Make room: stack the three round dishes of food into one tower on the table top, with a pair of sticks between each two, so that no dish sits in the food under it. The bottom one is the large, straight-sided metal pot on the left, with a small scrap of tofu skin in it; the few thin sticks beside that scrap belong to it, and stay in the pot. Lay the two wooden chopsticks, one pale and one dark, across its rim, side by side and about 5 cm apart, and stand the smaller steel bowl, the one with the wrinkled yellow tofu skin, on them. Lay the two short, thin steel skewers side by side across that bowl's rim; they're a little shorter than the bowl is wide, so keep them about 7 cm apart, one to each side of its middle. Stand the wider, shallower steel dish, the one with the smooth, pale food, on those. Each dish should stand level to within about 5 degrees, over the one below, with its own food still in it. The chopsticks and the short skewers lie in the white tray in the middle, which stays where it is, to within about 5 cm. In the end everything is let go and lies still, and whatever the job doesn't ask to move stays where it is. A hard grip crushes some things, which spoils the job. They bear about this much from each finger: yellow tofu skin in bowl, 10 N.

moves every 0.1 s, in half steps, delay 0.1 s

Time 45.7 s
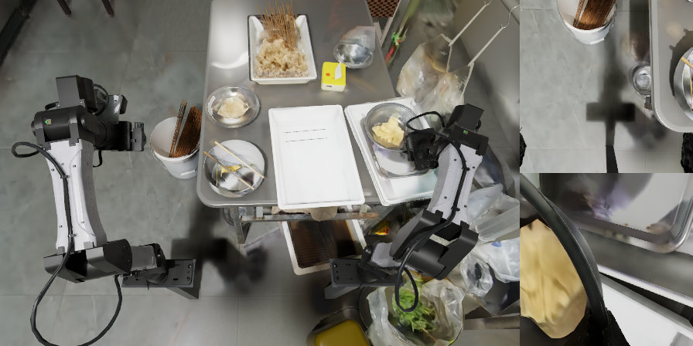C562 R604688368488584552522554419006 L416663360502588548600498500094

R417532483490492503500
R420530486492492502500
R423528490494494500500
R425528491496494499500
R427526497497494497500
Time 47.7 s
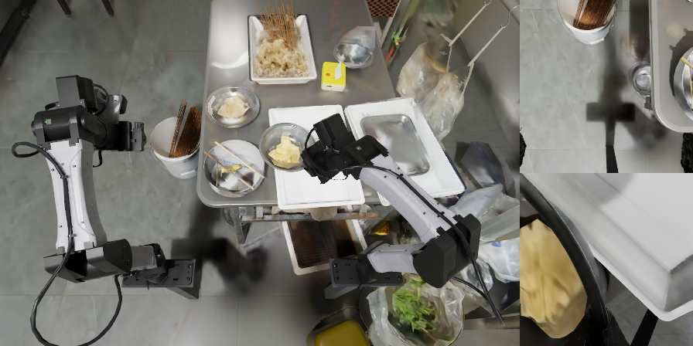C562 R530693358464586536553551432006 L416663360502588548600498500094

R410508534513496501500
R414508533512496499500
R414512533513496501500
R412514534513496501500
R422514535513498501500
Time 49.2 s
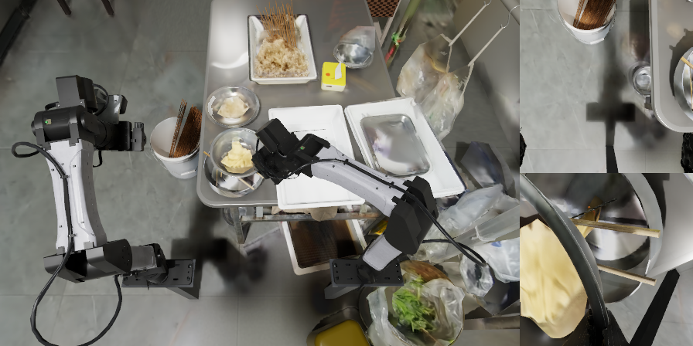C562 R499697358457585531562553442006 L416663360502588548600498500094

R464516528510502499500
R473514530510504499500
R479512528510504499500
R482512527510506499500
R482512527512504499500
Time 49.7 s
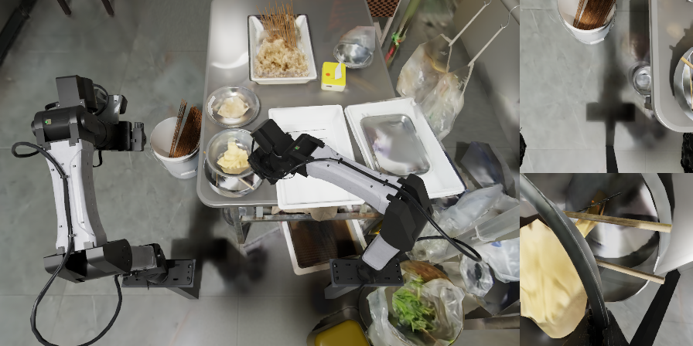C562 R496698358456585530562553442006 L416663360502588548600498500094

R482512527512504499500
R483512529512504499500
R486510526510504499500
R491504519506504500500
R495498512
R497496505
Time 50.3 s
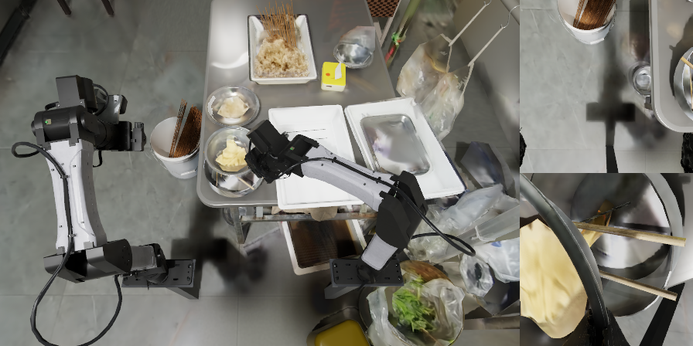C562 R495700361458584535562555444006 L416663360502588548600498500094

hold
hold
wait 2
R499516496497500497500
R497528497495498495500
R497528497494498493500
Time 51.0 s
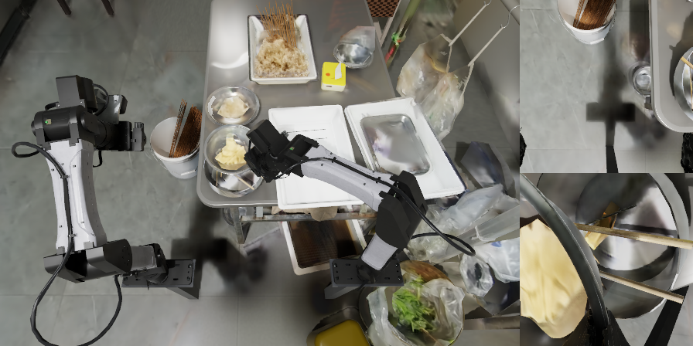C562 R494700362458584535562555444006 L416663360502588548600498500094

R499532498494500493500
R499528498494500493500
R499526498495500495500
R499520498
R501520498497500497500
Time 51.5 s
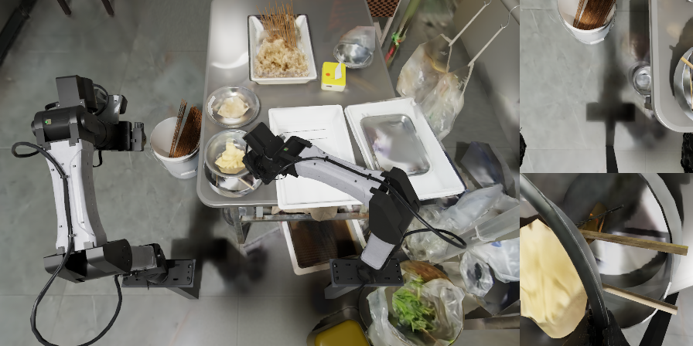C562 R494705362460586533563551442006 L416663360502588548600498500094

R501520498497500497500
R501520498497500495500
R503526497494500493500
R503528497494500493500
R505520497497500495500
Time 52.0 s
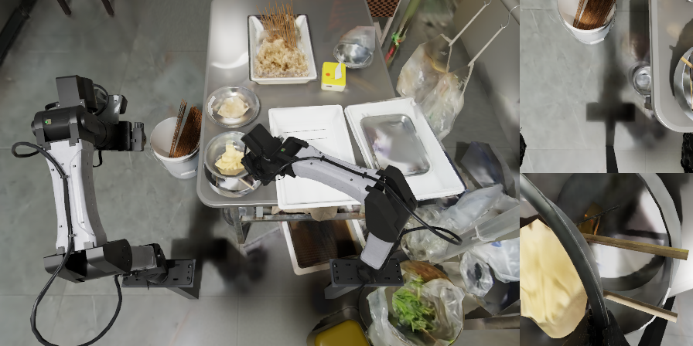C562 R493708362462587531564549441006 L416663360502588548600498500094

R505512497
R505508497
R505508497
R505508497
R505508497
R505508497
R505508497
R505508497
R505508497
R505506497
R505508497
R505506497
R503506497
R503506497
R503506497
R503506497
R503506497
R503506497
R503506497
R503504497
R503502497
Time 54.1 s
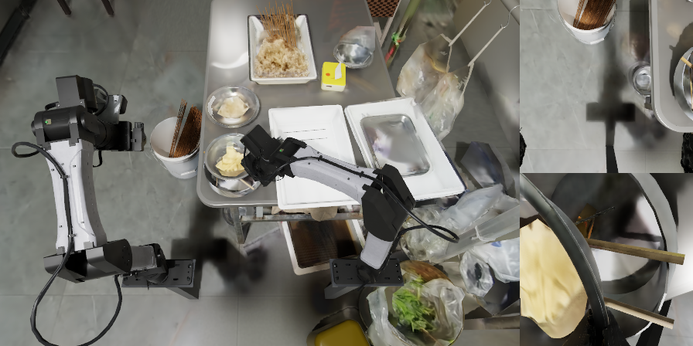C562 R493709362463588531565548441006 L416663360502588548600498500094

hold
hold
R501500498498500501530
R502500499498500501530
R502500499498500501519
hold
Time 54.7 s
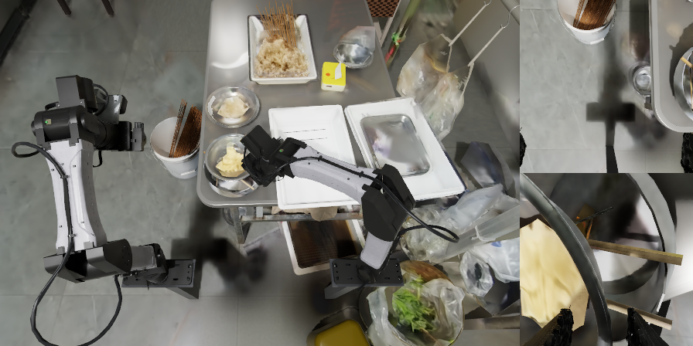C562 R493709362463588531565548441035 L416663360502588548600498500094

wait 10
R508482492
R515466486
R523444479
R527418476
R533394477505494503500
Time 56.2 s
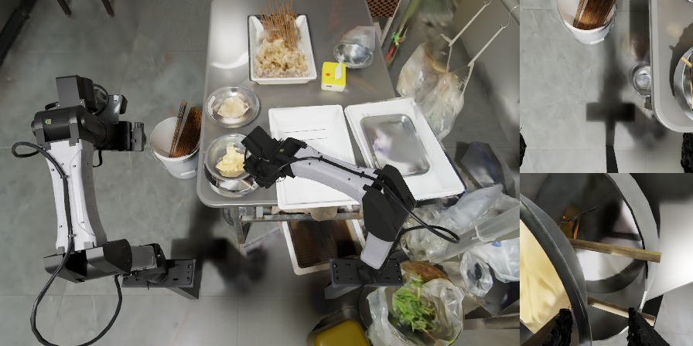C562 R497709359466590528567544440035 L416663360502588548600498500094

R537382482507488504500
R536410497505474497500
R540444512504462491500
R540472525502452485500
R534490526501444481500
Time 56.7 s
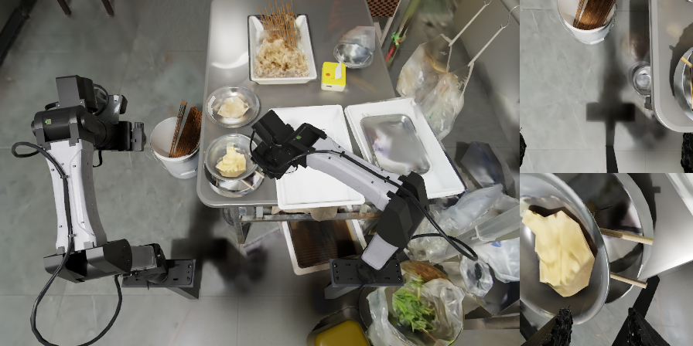C562 R503694361463589526573545449035 L416663360502588548600498500094

R526502526501440479500
R523510523501438479500
R525508522503438479500
R527504524503438481500
R526502528506438482500
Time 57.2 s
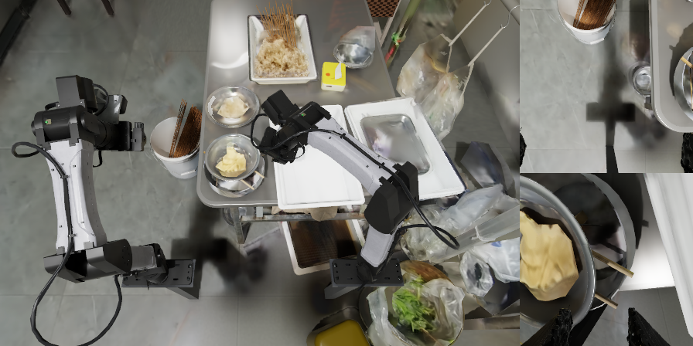C562 R508694368467593516590536476035 L416663360502588548600498500094

R528504528506438482500
R528506528508438483500
R528506528508438483500
R528506528508438483500
R529504530509438485500
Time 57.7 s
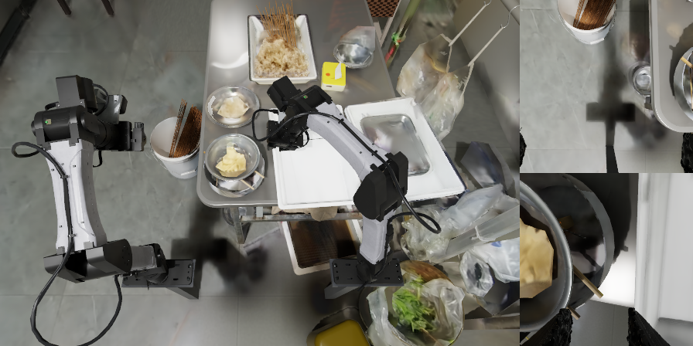C562 R513694375472595511596527509035 L416663360502588548600498500094

R529506530510438485500
R531506531510438485500
R529508532513440486500
R532508533513440486500
R532508535513440488496
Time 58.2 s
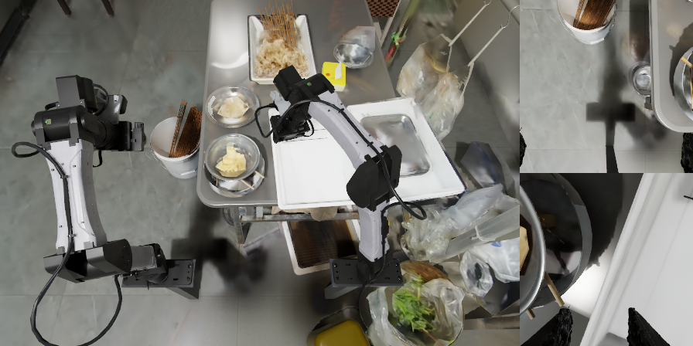C562 R517695382474596510590520540035 L416663360502588548600498500094

R531506539515440488500
R531508539516440490500
R531510539516440490500
R531510539518440491500
R530508542519440493500
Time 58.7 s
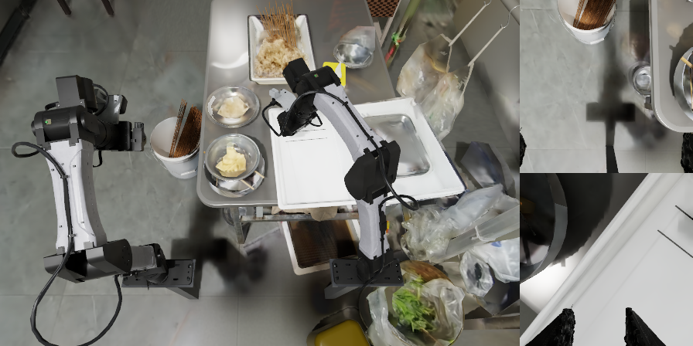C562 R522695390475596511572511568032 L416663360502588548600498500094

R527510540519440495500
R526512543518440497500
R522522544517440502500
R519528549520440505500
R515538550520440507500
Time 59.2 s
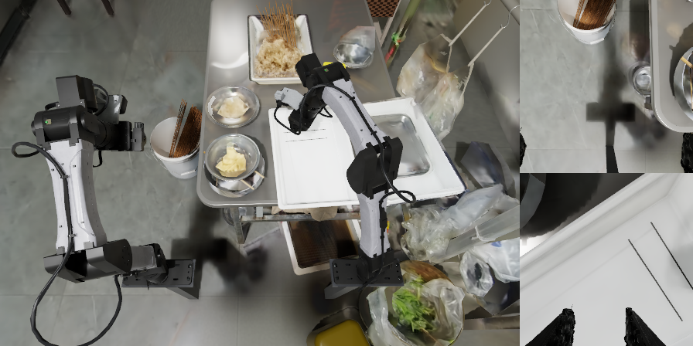C562 R531698397474596512544500590032 L416663360502588548600498500094

R512546553522438511500
R511564551520438511500
R509574549518442512500
R502562539513454511500
R497550534513460511500
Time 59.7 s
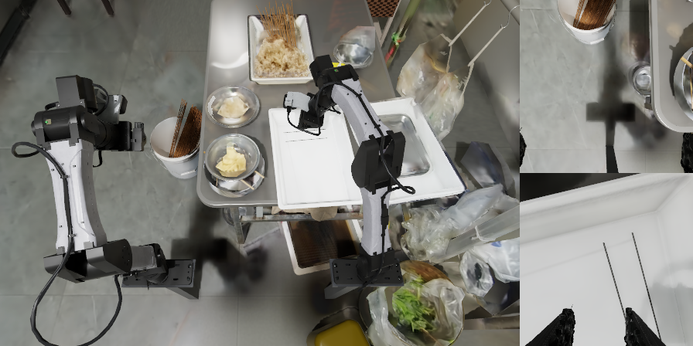C562 R536707405467594512515493599032 L416663360502588548600498500094

R493542529511466511500
R496542524509470512500
R499544521507474511500
R498542517505478509500
R495534514502484508500
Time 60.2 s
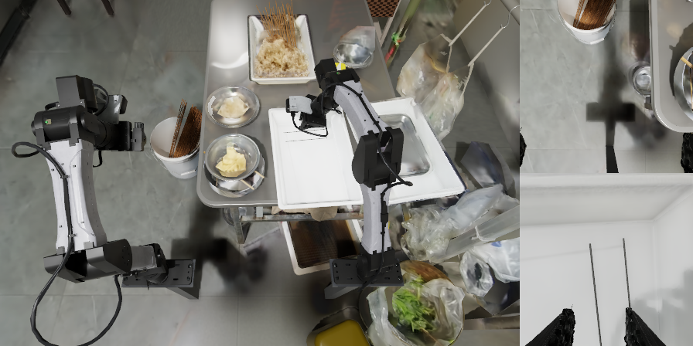C562 R537712409462592512500487599032 L416663360502588548600498500094

R495530512502486508500
R495530512502486508500
R497530513502486508500
R499532513500486508500
R499528511500490508500
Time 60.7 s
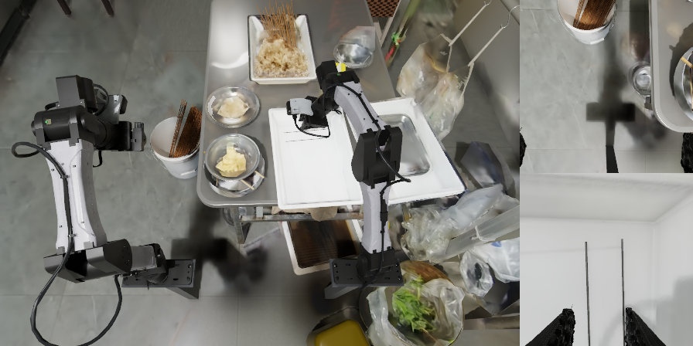C562 R537715410460591510493486599032 L416663360502588548600498500094

R496520509500492508500
R492510508502494508500
R491508506502496506500
R491510506500496506500
R491510506500496506500
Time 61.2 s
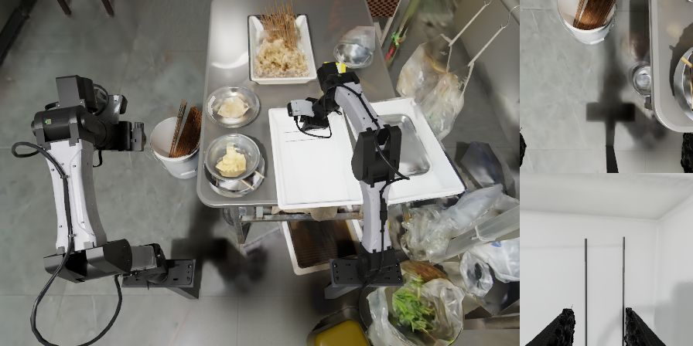C562 R538716410459591510491485599032 L416663360502588548600498500094

R493510506500496506500
R495504505
R498496507
R499494504
R501494504
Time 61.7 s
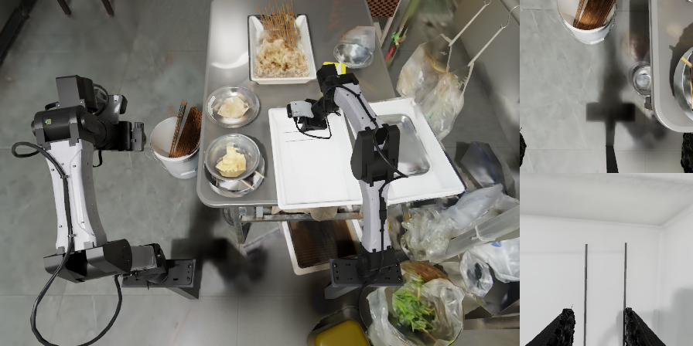C562 R537718411456590508490486598032 L416663360502588548600498500094

R501496502
hold
hold
hold
hold
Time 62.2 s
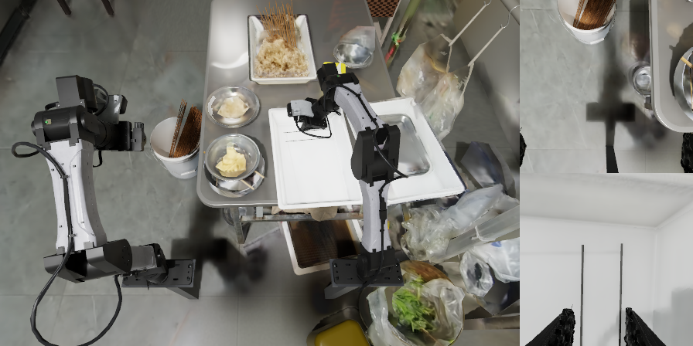C562 R537718411456589509490485598032 L416663360502588548600498500094

R501518498495502497500
R503536495491502496500
R505558495486502495500
R506568492484500496500
R506560492486500495500
R507548494491502496500
R505536495493500498500
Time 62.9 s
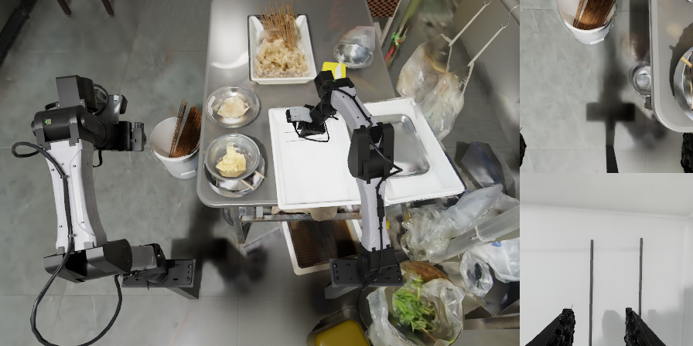C562 R537728410457591502490493599032 L416663360502588548600498500094

R505534495493500498500
R506534490491500496500
R505534488491500496500
R504528491493500498500
R504524493493500498500
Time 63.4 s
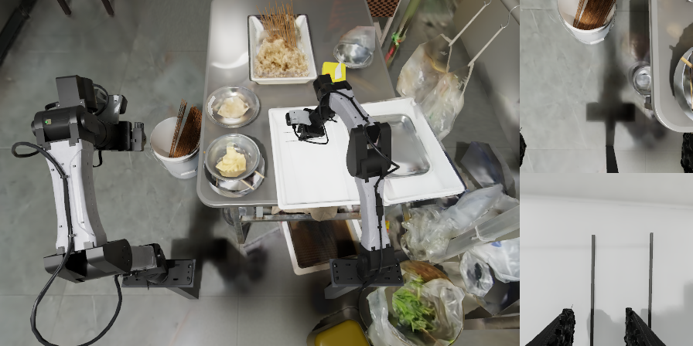C562 R537732410458591500490496599032 L416663360502588548600498500094

R504528491493500498500
R503532489491500496500
R504526491493500498500
R504518491
R502512493
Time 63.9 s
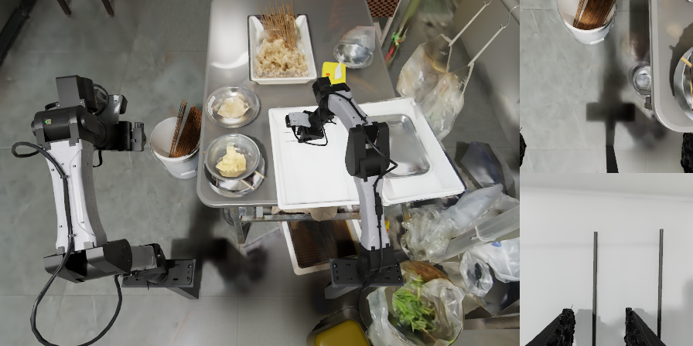C562 R537735410458591498490498599032 L416663360502588548600498500094

R502510493
R504510493
R502510493
R502510493
R502510493
R502508493
R502506493
R502506493
R502506493
R503504495
R503504495
R503504495
R503504495
R503504495
R503504495
R503504495
R503504495
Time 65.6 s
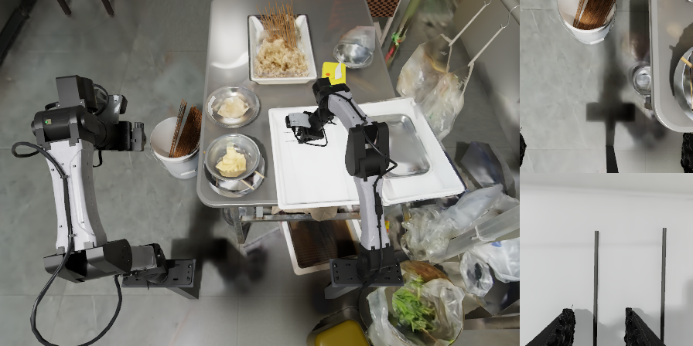C562 R537735410458591497490498599032 L416663360502588548600498500094

R503504495
R503504495
R503504495499500496468
R503504495499500496468
R502504501501500498487
R503504510505500497500
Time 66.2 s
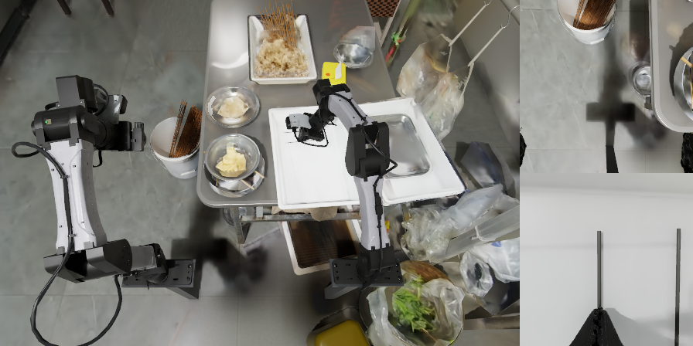C562 R538736408457590494490502599001 L416663360502588548600498500094

R503504510505500497500
R501504510505500497500
R501504510505500497499
R501504510505500497499
R501504510505500497499
R501504510505500497499
R501504510505500497499
R501504510505500497499
R501504510505500497499
R503504510505500497499
R503482505505506497499
R504462501504512499499
R508422492504526501499
R512382482503536503499
R511340480506546507499
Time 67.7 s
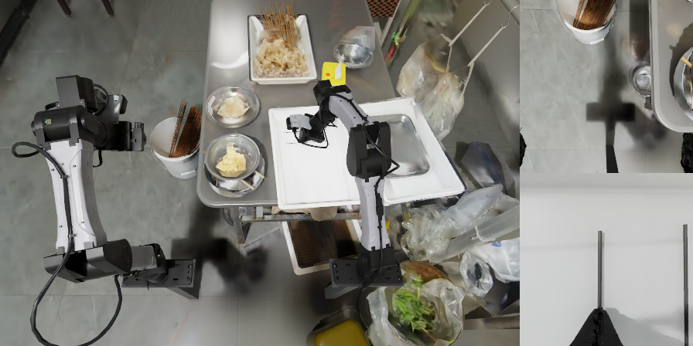C562 R539735404458590493497507600001 L416663360502588548600498500094

R506346500514536507499
R505330497515538509499
R504332482509542510499
R504326468505548511499
R501354473505538509499
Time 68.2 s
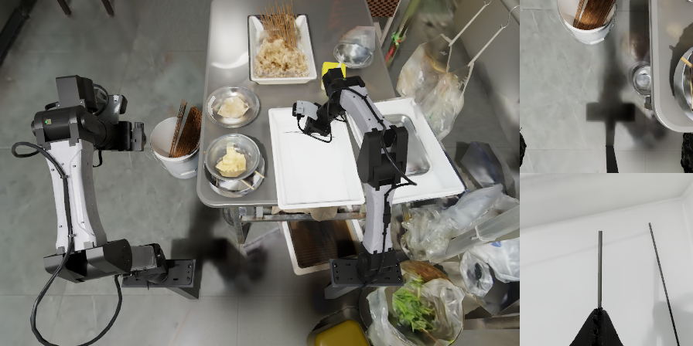C562 R540712402455589506520503598001 L416663360502588548600498500094

R481354466506540509499
R460358457507542511499
R438374452508540508499
R418386449510534508499
R414406457512530507499
